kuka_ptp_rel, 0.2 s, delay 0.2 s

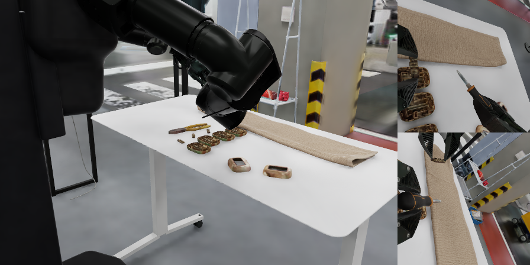R joints 144 -118 -102 -119 -87 -20 -27, 489 -118 136, 83 41 -39, 19 -85 -50, 26. L joints -72 40 -86 -82 32 7 -38, 561 16 149, 22 -73 -64, -95 0 -32, 33. Camera -428 -941 500, 63 70 -35, 74 -67 0

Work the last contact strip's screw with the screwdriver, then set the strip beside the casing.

R: PTP_REL {A1 0.94, A2 -4.79, A3 1.42, A4 5.83, A5 8.21, A6 -1.18, A7 -7.01}
R: GRIP(0.0)
L: PTP_REL {A1 1.53, A2 -1.21, A3 2.12, A4 -1.22, A5 3.28, A6 9.10, A7 4.21}
L: GRIP(22.0)
